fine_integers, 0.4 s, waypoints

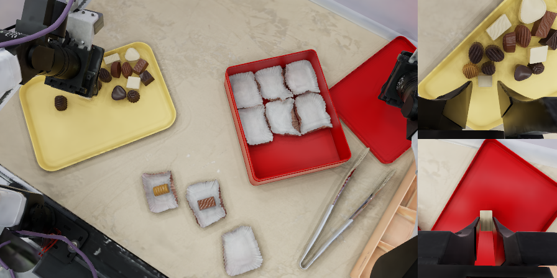R 619 -166 41, 67 15 -72, 22 -98 0, 20. L 277 392 40, 35 9 -93, 24 -97 0, 47. Camera 153 -2 751, 22 14 -96, 53 -85 0
61865,-16570,4087,-28275,-3107,-11297,2042,27742,39159,3954,-30247,-3748,-5604,4730

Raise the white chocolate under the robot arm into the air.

62033,-16664,2695,-28244,-3119,-11273,1370,27033,38862,2579,-30444,-3776,-4851,4730
